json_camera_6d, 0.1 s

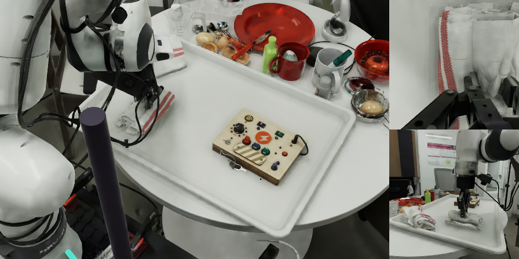R -136 -71 1337, 1 64 77, -84 -41 36, 24. Camera 1024, 0 -65 -76
{"arm": {"position": [-0.136, -0.071, 1.337], "rotation": [-0.545, 0.648, -0.531, -0.838, -0.410, 0.359], "gripper": 0.024}}

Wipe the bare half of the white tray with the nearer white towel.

{"arm": {"position": [-0.083, -0.070, 1.349], "rotation": [-0.540, 0.643, -0.544, -0.842, -0.412, 0.349], "gripper": 0.000}}
